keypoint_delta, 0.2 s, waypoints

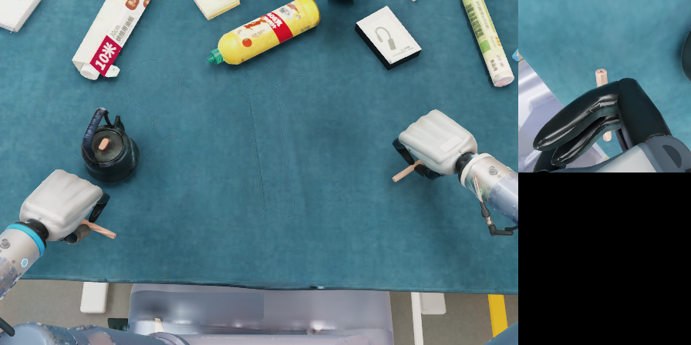R 269 816 368, -20 97 -16, -62 0 78, 5, tips -17 104 96, -38 114 127, -35 80 77, -48 80 63, -63 76 56. L -271 806 259, 21 96 -16, 48 4 88, 6, tips 9 102 96, 32 114 127, 34 76 83, 44 79 65, 61 78 58. Camera 854, 0 92 40, 100 0 0

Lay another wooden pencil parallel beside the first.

R500500500497500504503500496t500500501 L549487523502499487512497496t500500500
